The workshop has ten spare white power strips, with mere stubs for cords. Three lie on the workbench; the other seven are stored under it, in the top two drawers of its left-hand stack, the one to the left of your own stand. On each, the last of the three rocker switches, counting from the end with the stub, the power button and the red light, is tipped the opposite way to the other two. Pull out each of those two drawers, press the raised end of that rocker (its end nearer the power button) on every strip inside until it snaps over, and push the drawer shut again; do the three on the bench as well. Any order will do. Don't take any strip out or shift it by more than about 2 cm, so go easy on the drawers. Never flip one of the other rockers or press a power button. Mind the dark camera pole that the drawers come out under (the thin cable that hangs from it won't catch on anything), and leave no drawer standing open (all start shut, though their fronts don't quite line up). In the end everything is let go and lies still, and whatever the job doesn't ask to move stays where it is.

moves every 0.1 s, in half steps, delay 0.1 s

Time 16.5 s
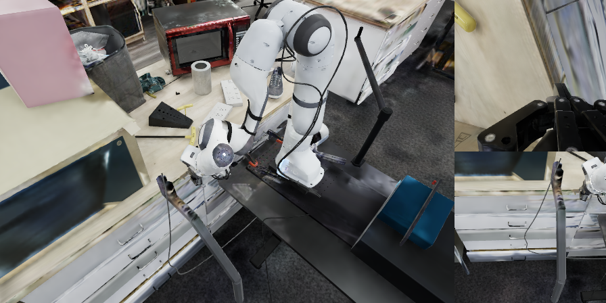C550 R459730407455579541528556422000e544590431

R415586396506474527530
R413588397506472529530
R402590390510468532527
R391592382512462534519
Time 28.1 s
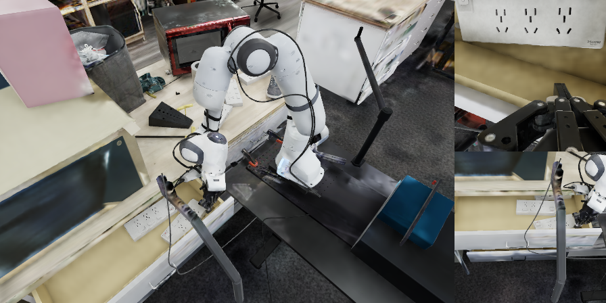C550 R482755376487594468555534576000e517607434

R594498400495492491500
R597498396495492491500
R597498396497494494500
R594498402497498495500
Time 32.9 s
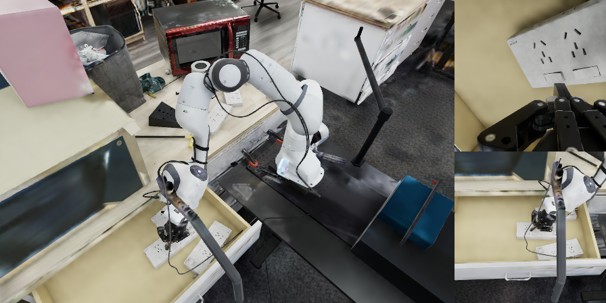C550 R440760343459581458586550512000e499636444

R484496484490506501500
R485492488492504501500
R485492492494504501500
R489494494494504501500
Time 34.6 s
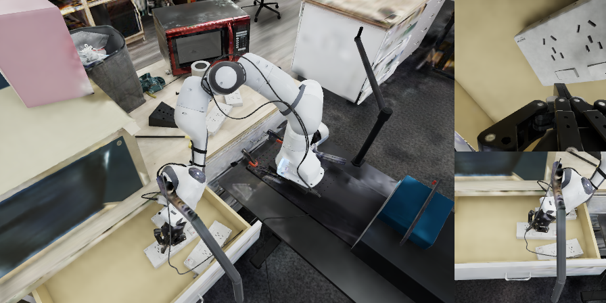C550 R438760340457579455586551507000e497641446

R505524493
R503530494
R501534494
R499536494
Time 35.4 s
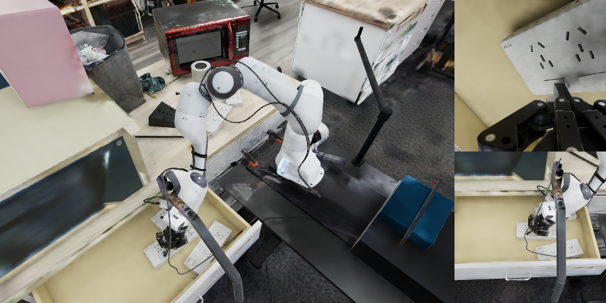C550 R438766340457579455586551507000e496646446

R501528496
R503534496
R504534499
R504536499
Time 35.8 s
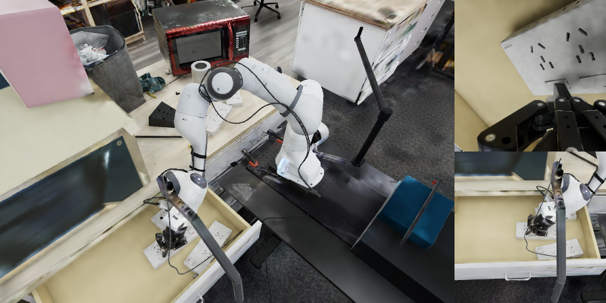C550 R438766339457578455585552507000e496647446

R506516501
R506496501
R508472501
R508448501
R508448503
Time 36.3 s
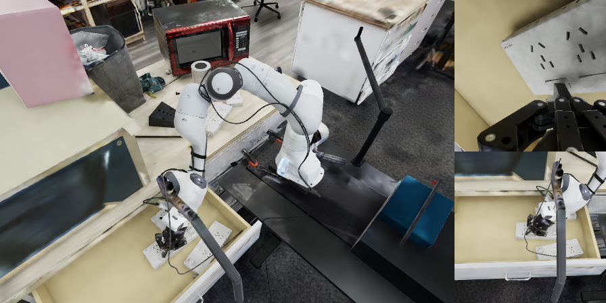C550 R437765339457578455586551505000e496646446

R511458508
R515474510
R519486511505498497500
R519492511505498495500
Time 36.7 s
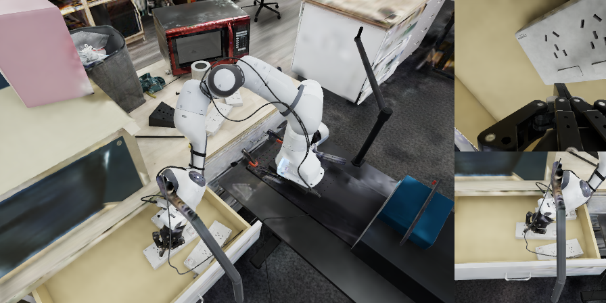C550 R436760338456577455585552505000e496643446

R519494511505498495500
R513494512
R507494509
R503494505
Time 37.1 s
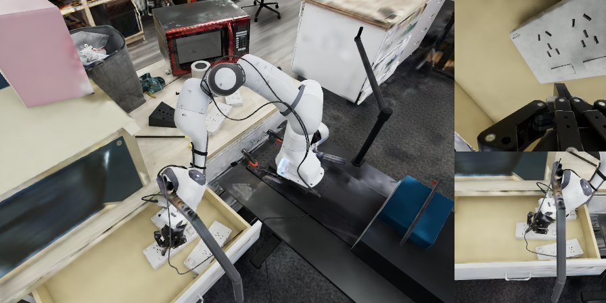C550 R438760339458579456587550506000e497641445

Re502498502
Re499504504
R500504498
R498506498
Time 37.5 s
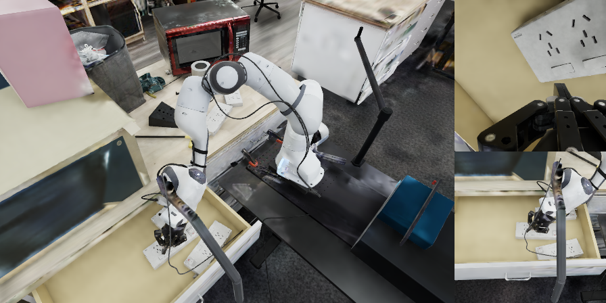C550 R439759340458579456586550507000e498639445

R498506500
R498506500
R498506500
R498506500
R498506500
R498504498
R499502496
R497500495
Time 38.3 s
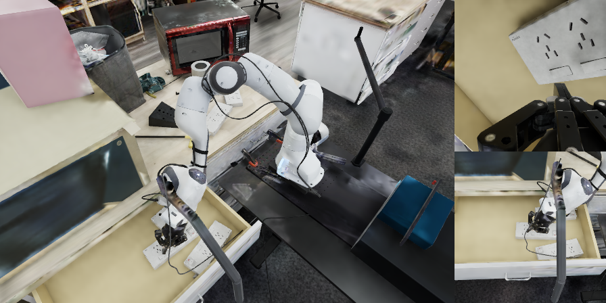C550 R439760340458580456587550507000e497640445

R497498495
R497498495
R496498497
R496498497
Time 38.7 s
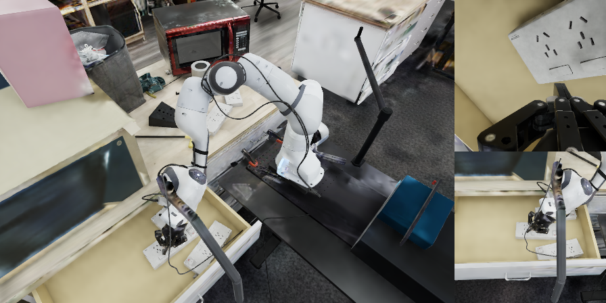C550 R439760340458579456587549507000e497640446

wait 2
R502504531512496504500
R508506562524492503500
R511508612546486504500
R515502655564484507500
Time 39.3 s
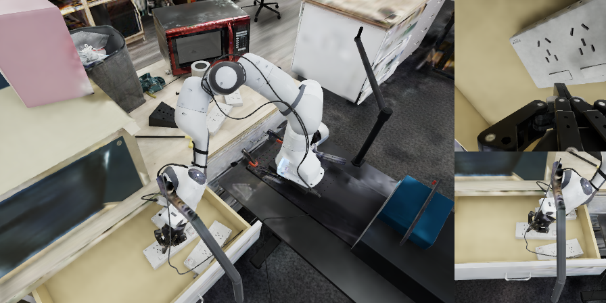C550 R438763344459582461586549513000e498637445

R514484676574482508500
R510462679579484511500
R509452657569486509500
R512452631559490508500
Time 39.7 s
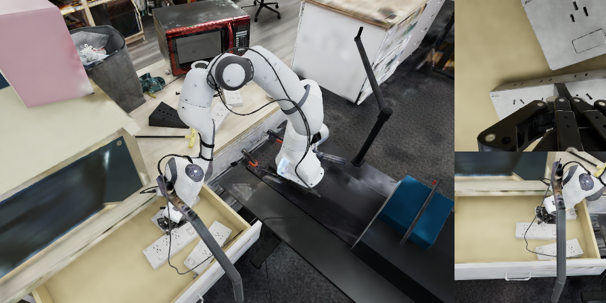C550 R438765367460591487583542537000e503626440

R514460589540494505500
R517470557524498503500
R514478532512500504500
R511484522508500503500
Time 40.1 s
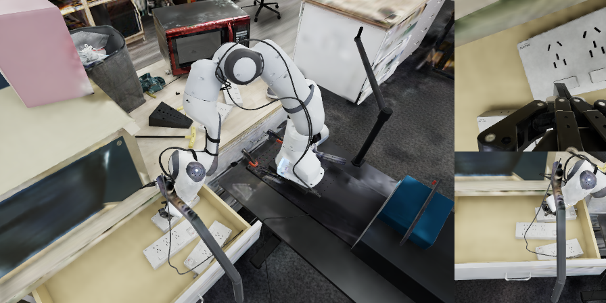C550 R439762376459591499581537546000e508618437

R510484517
R506484513
R505482509
R503484506
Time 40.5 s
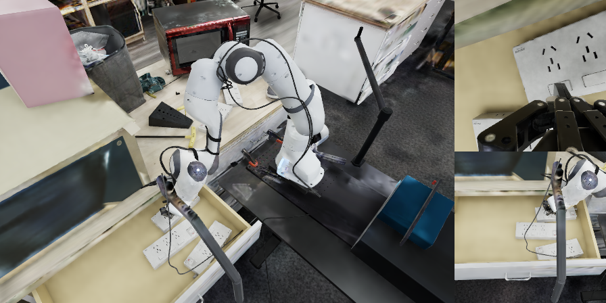C550 R440761378458591501580537547000e509616436

R504490503
R504496503
hold
R500506498
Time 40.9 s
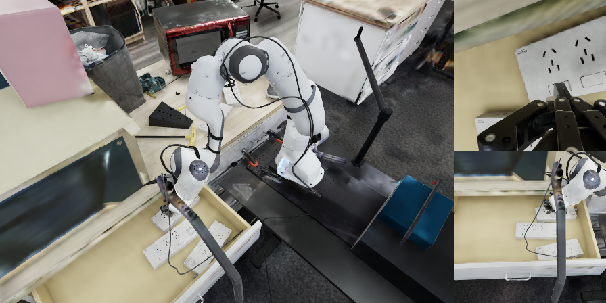C550 R440759379457590502580537547000e510614435

R500506498
R499506496
R499506496
R499506496
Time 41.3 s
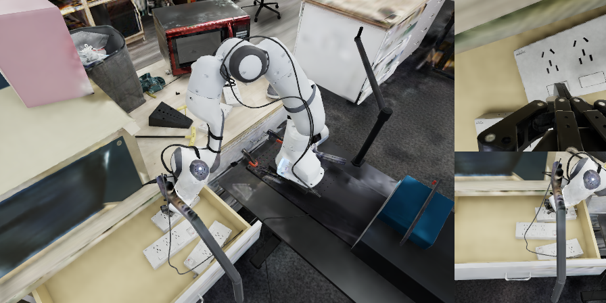C550 R440759379457590502580537546000e510614435

R499506496
R499506496
R499506496
R494510499
R489516505502502500500
R487518504
R488522502
R488526500
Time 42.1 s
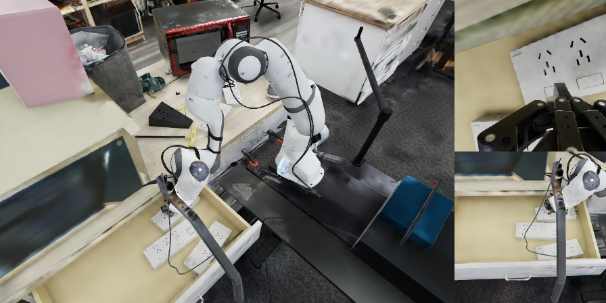C550 R441761380458591503581536546000e509616435

R488532498
R486532496
R486534496
R486532496
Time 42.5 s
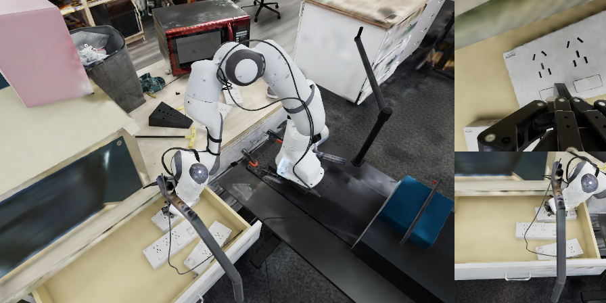C550 R441765380459591503582536545000e508618435

R486530496
R484526496
R500500500500500500500
hold
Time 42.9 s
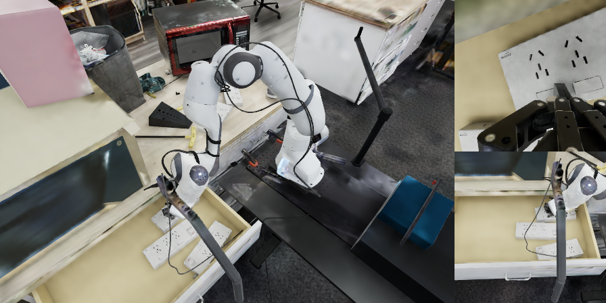C550 R441767380458591503582536545000e507619435

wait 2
R498468498500498500500
R495438495498494502500
R544430474492486487500
R597428453484478472500
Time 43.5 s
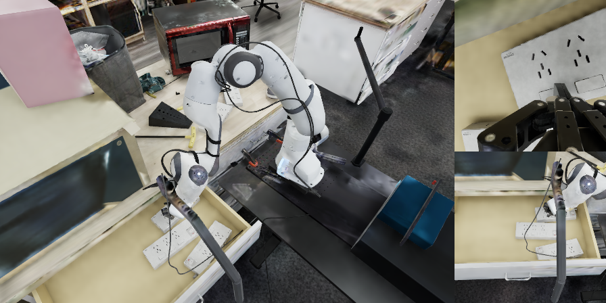C550 R441764378460592502582535545000e508618436

R647450443477470461500
R672470441473468458500
R677488445471468458500
R673496447471468460500
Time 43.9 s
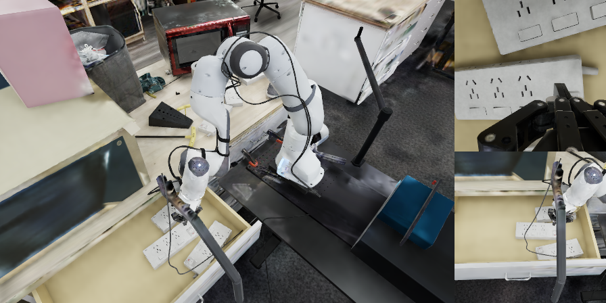C550 R466760366484598485582521553000e511614440

R641496455472472468500
R613496457473478474500
R567494469480486485500
R531492478485490492500
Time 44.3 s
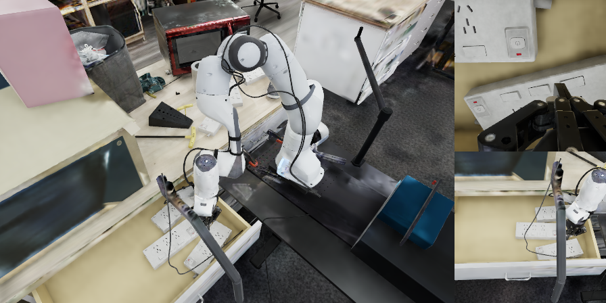C550 R482761362498597477580515558000e510615446

R508490485488494496500
R498486488490494501500
R495486489492496501500
R495486489492496501500
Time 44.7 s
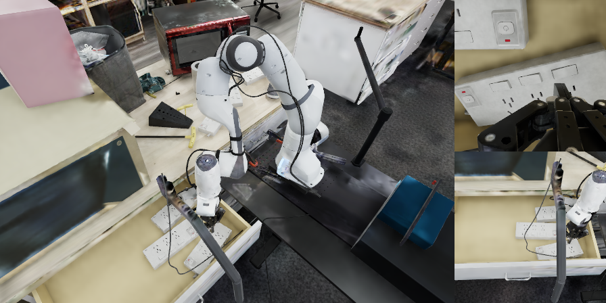C550 R484761361500597475579515559000e510616448

R495488493494496501500
R499492496
hold
hold
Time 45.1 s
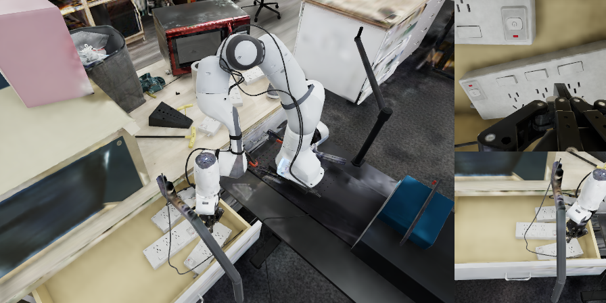C550 R483760360500596472578517560000e510617449

hold
hold
hold
hold
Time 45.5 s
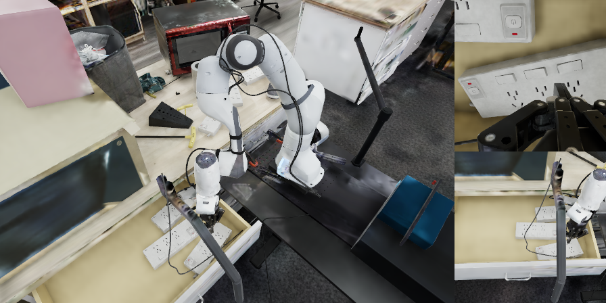C550 R484760360500596472578517560000e509617450

hold
R497512504
R495522505
R495532505
R495540503
R492540499
R489540494
